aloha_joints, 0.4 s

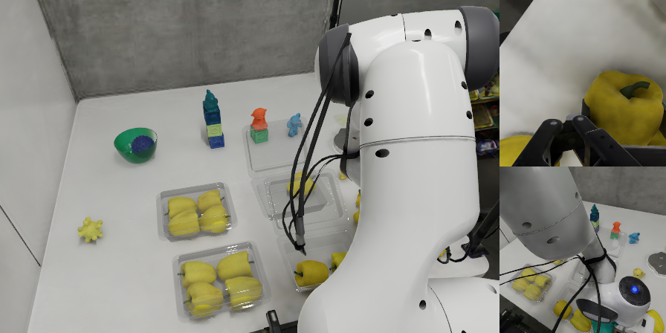R joints -13 45 -19 -126 51 163 -27, 384 -316 37, 0 0 -100, 76 65 0, 65. Camera -112 214 860, 73 -19 -66, -26 -97 0
[-0.229, 0.782, -0.327, -2.202, 0.897, 2.853, -0.463, 0.74]

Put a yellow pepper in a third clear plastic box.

[-0.003, 0.560, -0.497, -2.393, 0.823, 2.790, -0.218, 0.40]
